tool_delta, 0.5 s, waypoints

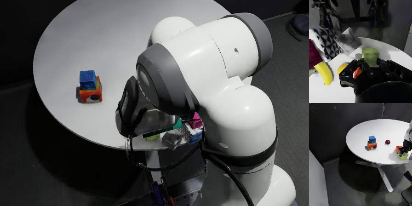R -12 993 518, -1 100 0, -96 -1 -28, 45. Camera 1025, 0 84 54, 100 0 0

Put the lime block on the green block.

R502500441500500500460
